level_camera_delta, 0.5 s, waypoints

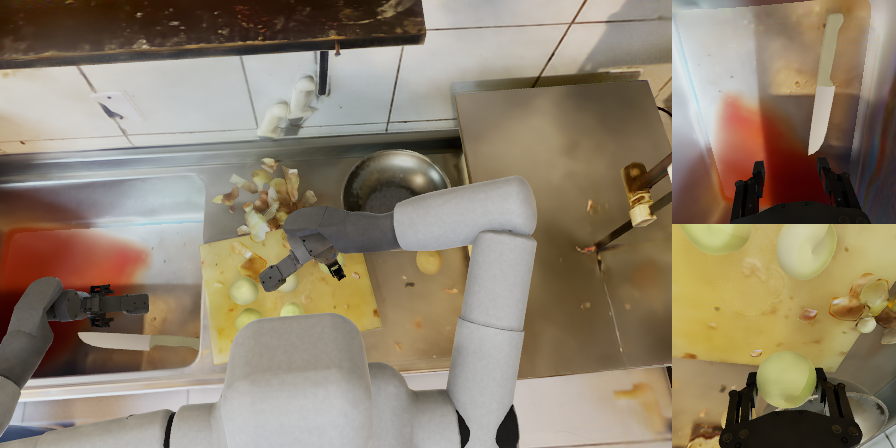R -8 1095 335, 11 98 15, -51 -7 86, 58. L -524 1193 254, -1 98 20, 6 20 -98, 55. Camera 1476, 0 93 36, 100 0 0

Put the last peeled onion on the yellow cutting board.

R494544492500499500460 L500500500500500500501
